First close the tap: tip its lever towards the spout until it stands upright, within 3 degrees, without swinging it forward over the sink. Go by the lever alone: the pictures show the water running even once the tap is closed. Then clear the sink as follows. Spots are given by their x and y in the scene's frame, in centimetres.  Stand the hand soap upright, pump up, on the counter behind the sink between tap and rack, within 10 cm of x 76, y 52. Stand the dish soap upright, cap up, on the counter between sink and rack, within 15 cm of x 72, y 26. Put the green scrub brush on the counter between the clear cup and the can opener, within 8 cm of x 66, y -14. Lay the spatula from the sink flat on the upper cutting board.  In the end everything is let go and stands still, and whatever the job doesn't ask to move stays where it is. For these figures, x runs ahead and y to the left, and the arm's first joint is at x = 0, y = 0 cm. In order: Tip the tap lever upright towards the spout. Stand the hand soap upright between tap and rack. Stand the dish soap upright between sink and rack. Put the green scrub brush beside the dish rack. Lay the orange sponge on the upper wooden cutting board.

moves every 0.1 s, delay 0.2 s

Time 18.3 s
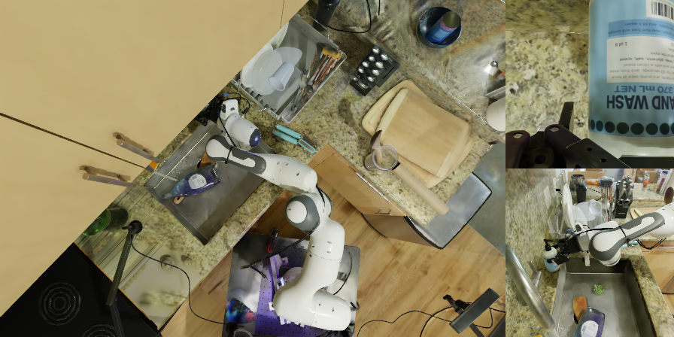C582 R444815365428541556438500421089e555755251

R517492472499497499500
R508498466499494498500
R498506466499490497492
R492511468500488497492
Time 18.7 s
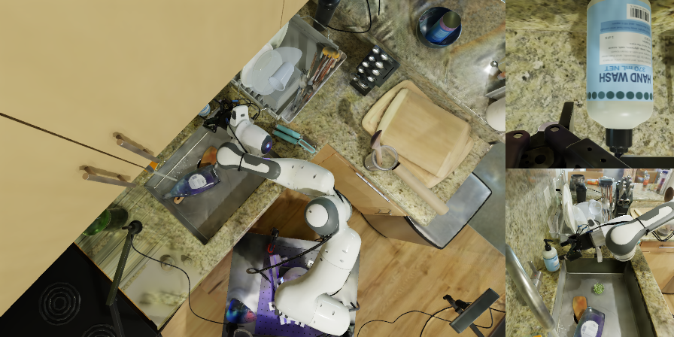C582 R454811355427543554440500420089e568746248

R487515471500488497489
R484515473500489497495
R483515474499489497491
R483516475499489497495
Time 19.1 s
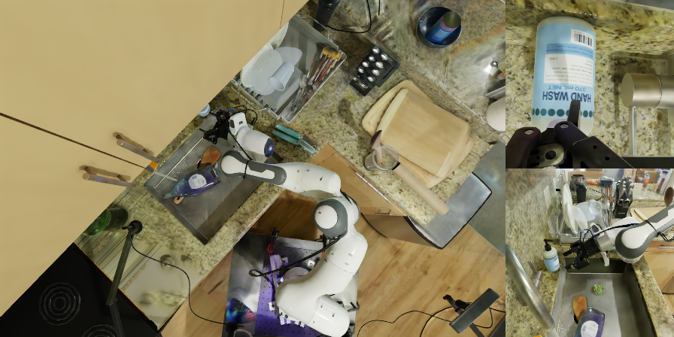C582 R450815342422547541455502411077e573745247

R483517475499489497491
R483518475499489496500
R483516475499489496494
R484515476499489495500
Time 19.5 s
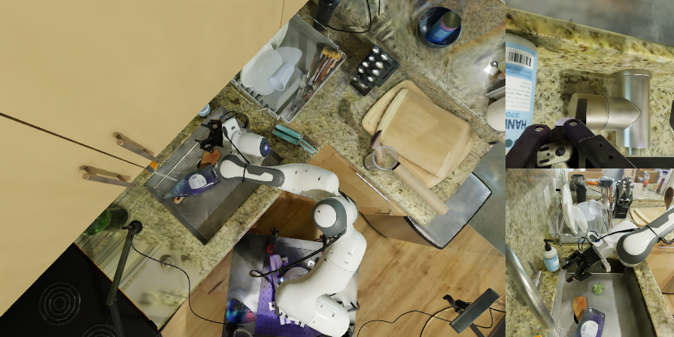C582 R443822331419551527470503405068e572747248

R484516475499490495500
R485515475499490495500
R484515474499490495500
R485516475499490494500
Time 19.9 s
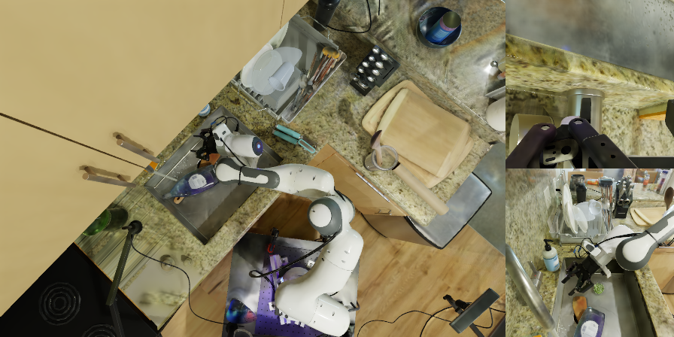C582 R436829320419557513486503401063e569747248

R485515475499490494494
R484515474499490494494
R485515474499490494495
R486515475499491494500
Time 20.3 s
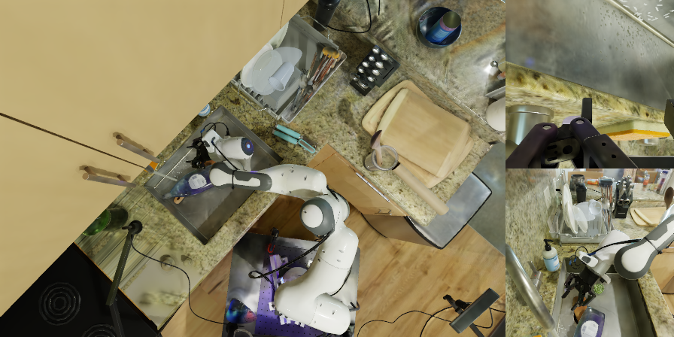C582 R430835308423563500501501400060e563746249

R485514475499491494500
R485515474499490494500
R486516474499490494500
R486515475499490494500
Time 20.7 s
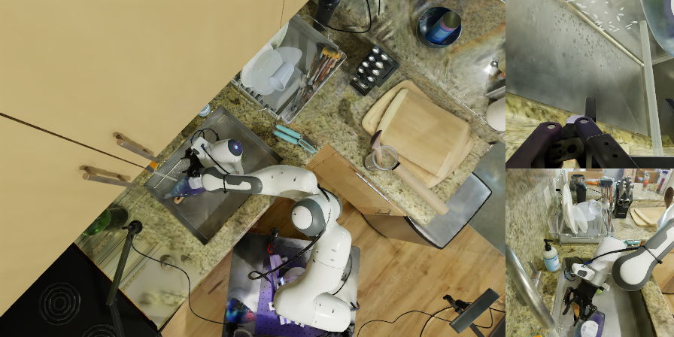C582 R424841296429569488516499401057e556745249

R486515474499491494500
R485514474498491493500
R492509486499495496500
R493508489500496496500
